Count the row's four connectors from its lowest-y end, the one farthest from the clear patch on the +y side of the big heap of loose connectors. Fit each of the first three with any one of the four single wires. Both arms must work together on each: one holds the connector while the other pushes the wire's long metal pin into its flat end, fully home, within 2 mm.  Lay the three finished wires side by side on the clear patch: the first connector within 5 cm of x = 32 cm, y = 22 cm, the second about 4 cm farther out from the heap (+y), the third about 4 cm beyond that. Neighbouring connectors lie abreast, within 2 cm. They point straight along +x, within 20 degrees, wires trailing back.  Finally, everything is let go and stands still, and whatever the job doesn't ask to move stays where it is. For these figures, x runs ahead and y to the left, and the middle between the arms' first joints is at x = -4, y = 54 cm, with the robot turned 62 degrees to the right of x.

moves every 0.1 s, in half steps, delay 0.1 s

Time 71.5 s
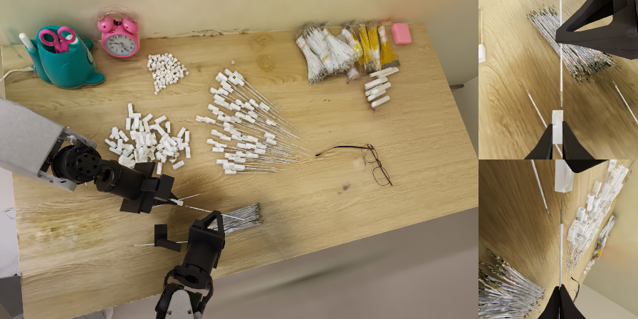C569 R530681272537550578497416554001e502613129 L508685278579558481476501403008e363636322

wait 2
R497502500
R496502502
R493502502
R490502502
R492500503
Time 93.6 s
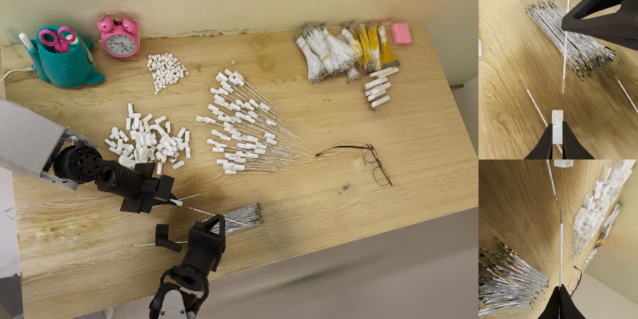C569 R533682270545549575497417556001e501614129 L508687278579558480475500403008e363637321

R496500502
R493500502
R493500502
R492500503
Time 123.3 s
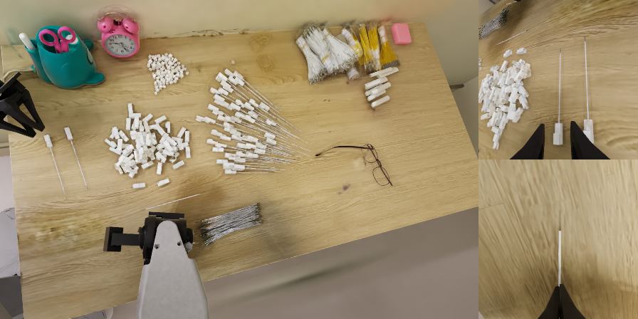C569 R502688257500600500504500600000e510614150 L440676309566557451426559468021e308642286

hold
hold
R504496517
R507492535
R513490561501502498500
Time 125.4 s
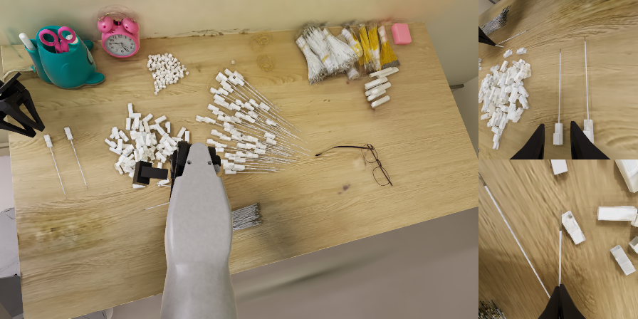C569 R513688286500600500508500600000e512617179 L440676309566557451426559468021e308642286

R501506511
R499502507
hold
hold
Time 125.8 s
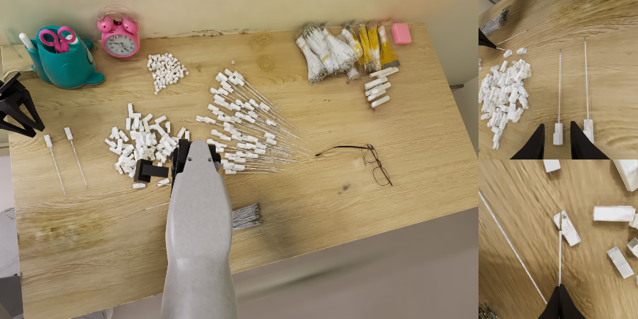C569 R513689287500600500508500600000e512617181 L440676309566557451426559468021e308642286

hold
R500504503
R502510501
R502512501
R502512501
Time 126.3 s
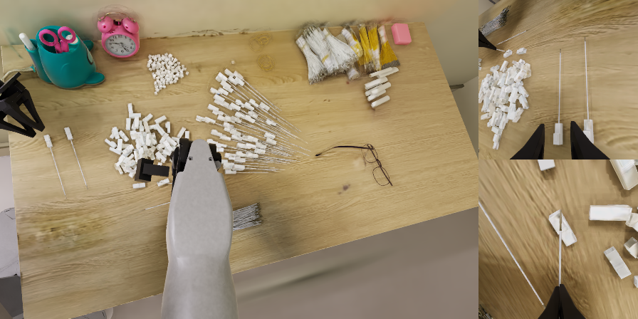C569 R514690288500600500509500600000e512617181 L440676309566557451426559468021e308642286

R500512500500500500516
R498512496500500500516
R500512494500500500511
R502514494
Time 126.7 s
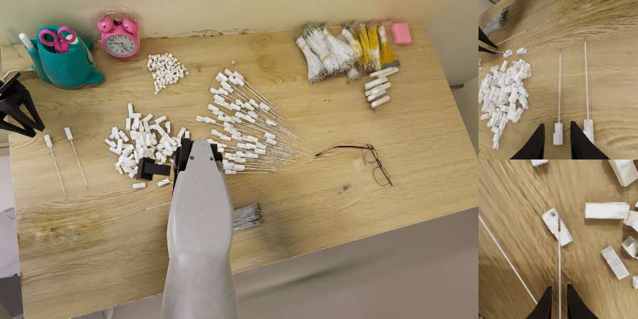C569 R514691289500600501509499600014e512617181 L440676309566557451426559468021e308642286

R505514494
R507512495
R503512497
R500516497
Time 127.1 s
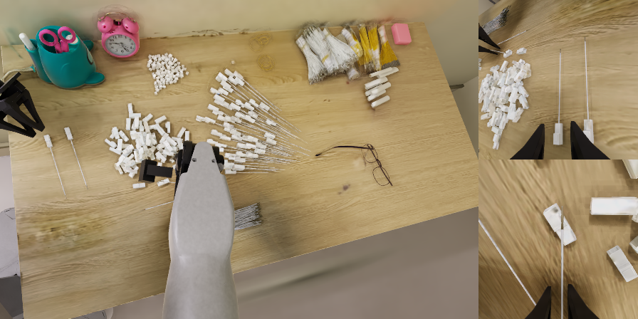C569 R516693288500600501509499600014e511618181 L440676309566557451426559468021e308642286

R497516497
R500500500
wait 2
R498504499
R498508499500500500485
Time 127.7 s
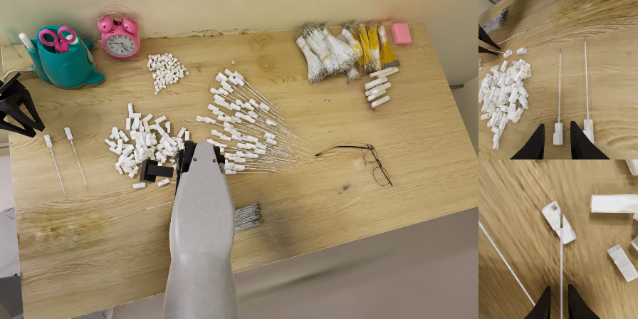C569 R516693288500600501509499600014e511618182 L440676309566557451426559468021e308642286

R498510499500502500485
R500508503500502500494
R499508504
R503490505
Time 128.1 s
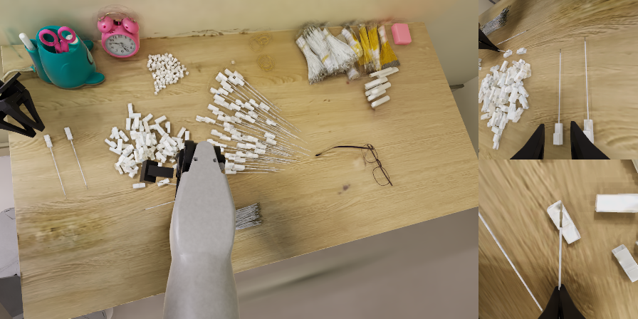C569 R516693288500600499509501600000e511618182 L440676309566557451426559468021e308642286

R507470504
R529452491
R547440477
R565450471517500493500
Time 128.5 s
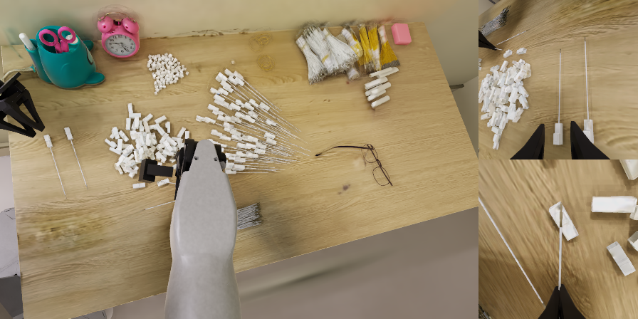C569 R517687287499600500508500600000e513616178 L440676309566557451426559468021e308642286

R563466473530496489500
R543490466532494491500
R526508467531494492500
R521510473532494494500
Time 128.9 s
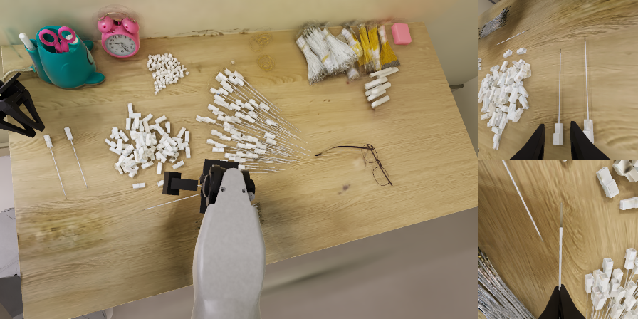C569 R528681285506597522505478597000e516612166 L440676309566557451426559468021e308642286

R520504477533494492500
R526500480535496490500
R528502477532496491500
R528504474532494491500
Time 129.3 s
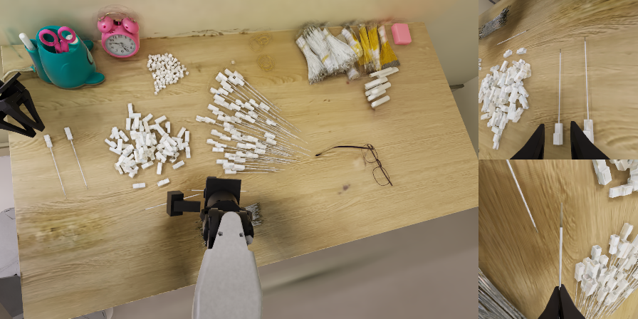C569 R532681283510586550497450586000e513611151 L440676309566557451426559468021e308642286

R524504476532494491500
R523504477533494492500
R524504478531496492500
R516506482517498496500
